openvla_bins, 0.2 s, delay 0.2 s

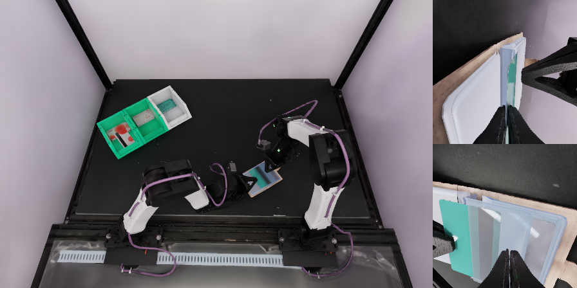R 205 102 1015, -32 68 66, 74 -26 62, 0. L 147 143 997, 80 -25 55, 29 -64 -71, 2. Camera 956, -2 -51 -86

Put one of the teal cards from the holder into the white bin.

128 128 128 128 129 129 0 123 129 126 128 129 127 0
